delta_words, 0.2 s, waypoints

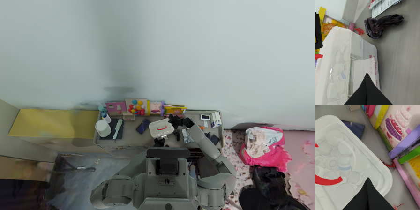R 119 1286 488, -66 69 30, 41 0 91, 0. L 66 1339 344, 55 46 70, 17 75 -64, 0. Camera 1426, 1 89 46, 100 -1 0

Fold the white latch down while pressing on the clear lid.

R right 1 down 9 near 3 tipnear 1 tipright 1 L left 3 down 14 away 7 tipaway 4 tipleft 1
